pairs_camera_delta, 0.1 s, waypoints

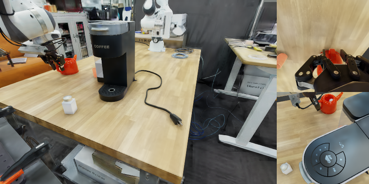R -468 -137 795, 5 72 69, -97 -13 20, 51. Camera 337, 2 -87 -50

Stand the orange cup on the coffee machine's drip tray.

position x=+2 y=-26 z=-15 rotation rx=+0.2 ry=+0.0 rz=+0.0 grip=+2
